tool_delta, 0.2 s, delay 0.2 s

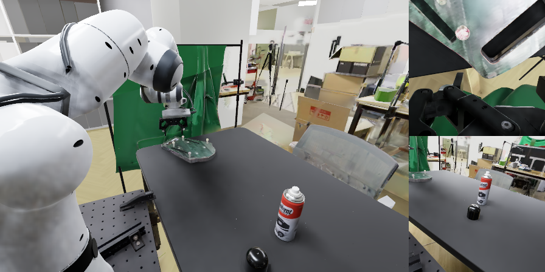R -168 457 975, -3 100 7, -97 -1 -25, 87. Camera 491, 0 43 90, 100 0 0

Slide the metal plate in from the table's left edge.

R496494525500496497501
